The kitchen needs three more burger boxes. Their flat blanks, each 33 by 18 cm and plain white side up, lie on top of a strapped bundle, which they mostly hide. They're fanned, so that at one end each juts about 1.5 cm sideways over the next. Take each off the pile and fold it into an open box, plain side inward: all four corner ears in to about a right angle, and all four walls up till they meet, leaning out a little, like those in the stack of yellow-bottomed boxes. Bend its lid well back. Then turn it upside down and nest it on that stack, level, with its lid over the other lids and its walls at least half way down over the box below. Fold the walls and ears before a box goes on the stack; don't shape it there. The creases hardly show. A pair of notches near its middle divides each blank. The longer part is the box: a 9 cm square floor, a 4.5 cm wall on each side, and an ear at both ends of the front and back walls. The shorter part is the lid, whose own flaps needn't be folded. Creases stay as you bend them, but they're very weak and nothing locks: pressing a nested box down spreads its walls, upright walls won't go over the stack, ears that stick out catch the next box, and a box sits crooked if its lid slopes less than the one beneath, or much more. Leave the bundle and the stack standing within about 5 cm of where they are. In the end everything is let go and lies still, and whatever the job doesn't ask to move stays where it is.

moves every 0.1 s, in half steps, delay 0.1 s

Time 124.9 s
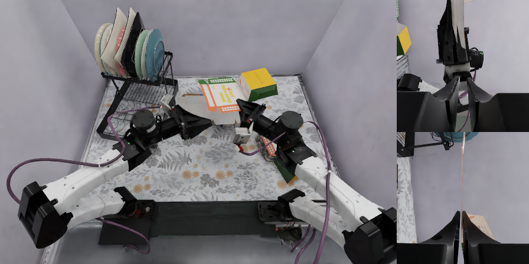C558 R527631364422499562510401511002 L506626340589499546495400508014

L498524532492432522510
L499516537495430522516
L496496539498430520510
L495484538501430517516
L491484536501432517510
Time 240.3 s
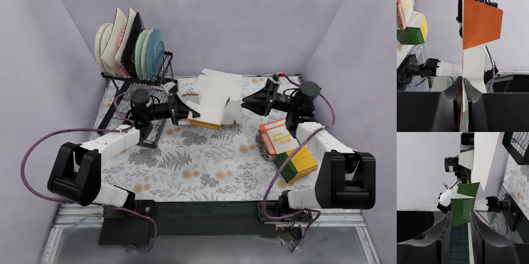C558 R533633365405499531499600500023 L498639356599500516500400503002

R513524487496496501500
R509520485
R509520485
R510520487
R508520488
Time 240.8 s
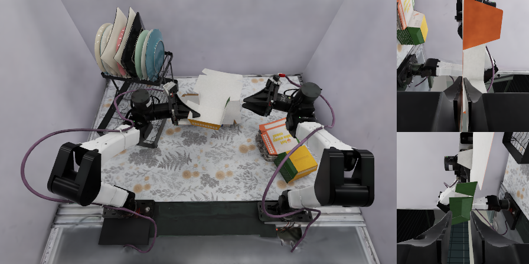C558 R534634365405498530498600499023 L498639356599500516500400503002

R507516489
R504508492
R501502494
hold
hold
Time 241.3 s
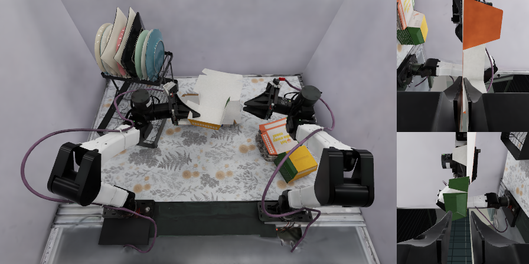C558 R535636363404499529498600497023 L498639356599500516500400503002

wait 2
R500500503500508500500
R499500506499516498500
R500504510499528498509
R499506518499538498509
R500512526497546500512
R501516533496552498506
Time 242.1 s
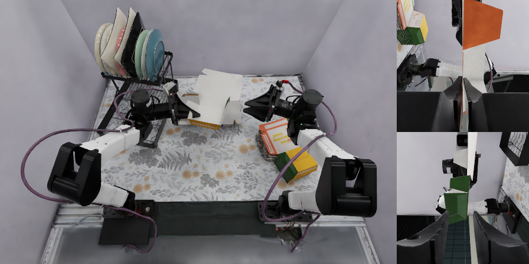C558 R535636362408499539498600498032 L498639356599500516500400503002

R498518535495554497510
R498518535495554497506
R501518536495548497507
R505520535495544497500
R507518531495532497500
